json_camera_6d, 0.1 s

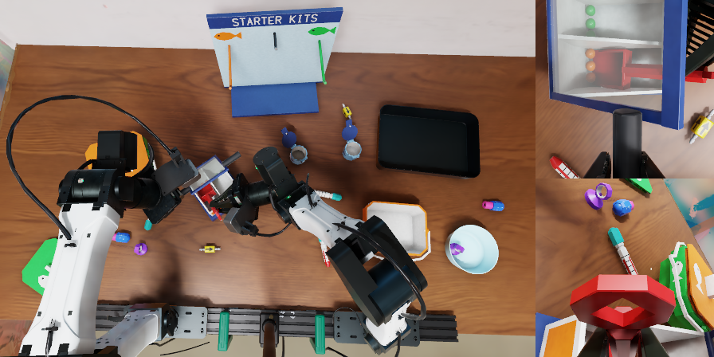R -123 64 785, -92 26 29, -39 -71 -59, 13. L -197 37 712, 32 8 95, 59 76 -27, 13. Camera 874, 0 -25 -97
{"right": {"position": [-0.123, 0.064, 0.785], "rotation": [-0.054, 0.659, -0.750, -0.390, -0.705, -0.592], "gripper": 0.013}, "left": {"position": [-0.197, 0.037, 0.712], "rotation": [0.741, -0.643, -0.191, 0.592, 0.761, -0.265], "gripper": 0.013}}

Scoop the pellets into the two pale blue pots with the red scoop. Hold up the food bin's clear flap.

{"right": {"position": [-0.127, 0.060, 0.788], "rotation": [-0.030, 0.707, -0.706, -0.357, -0.668, -0.653], "gripper": 0.000}, "left": {"position": [-0.199, 0.042, 0.714], "rotation": [0.742, -0.647, -0.177, 0.593, 0.756, -0.278], "gripper": 0.008}}
